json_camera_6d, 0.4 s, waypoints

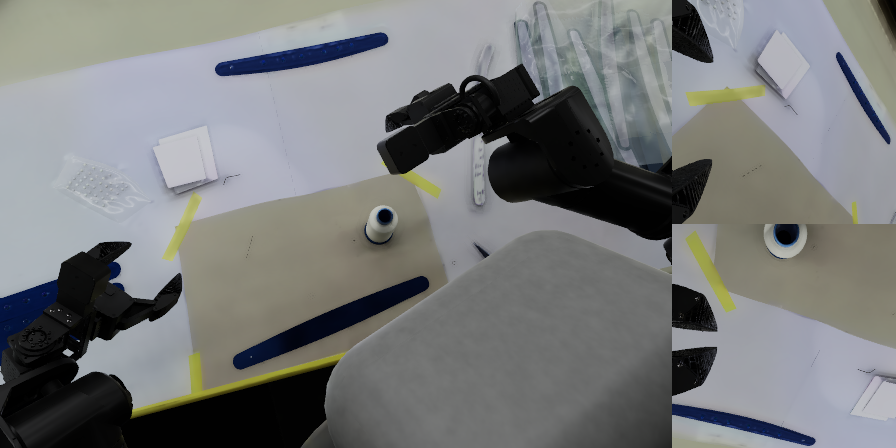R 98 -152 749, -35 -4 94, -48 -85 -22, 14. L -303 57 750, 27 -45 85, 85 53 1, 92. Camera 860, 0 -25 -97
{"right": {"position": [0.098, -0.152, 0.749], "rotation": [-0.804, 0.528, -0.272, -0.484, -0.848, -0.216], "gripper": 0.014}, "left": {"position": [-0.303, 0.057, 0.750], "rotation": [0.451, -0.723, -0.523, 0.851, 0.525, 0.008], "gripper": 0.092}}

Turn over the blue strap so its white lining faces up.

{"right": {"position": [0.098, -0.152, 0.749], "rotation": [-0.805, 0.528, -0.272, -0.483, -0.848, -0.216], "gripper": 0.015}, "left": {"position": [-0.094, 0.137, 0.816], "rotation": [0.628, -0.522, -0.578, 0.538, 0.827, -0.163], "gripper": 0.092}}
